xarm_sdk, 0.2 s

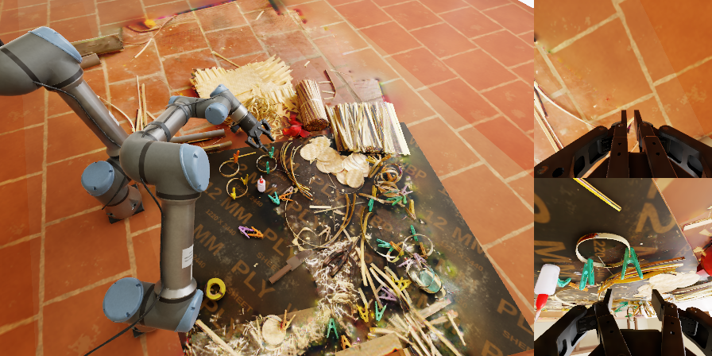R 658 166 92, 44 -60 -67, 84 54 8, 56. L -183 812 278, 0 0 -100, -86 50 0, 12. Camera 311 -507 1051, 23 47 -85, 89 -45 0
right.set_servo_cartesian([658.2, 165.5, 91.8, 173.5, 47.7, 117.7])
right.set_gripper_position(542)
left.set_servo_cartesian([-182.7, 812.4, 277.6, 179.8, -0.2, -120.3])
left.set_gripper_position(116)

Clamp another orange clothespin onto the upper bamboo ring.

right.set_servo_cartesian([656.4, 140.3, 109.1, 175.7, 38.4, 124.6])
right.set_gripper_position(539)
left.set_servo_cartesian([-182.8, 812.4, 277.6, 179.8, -0.2, -120.2])
left.set_gripper_position(110)
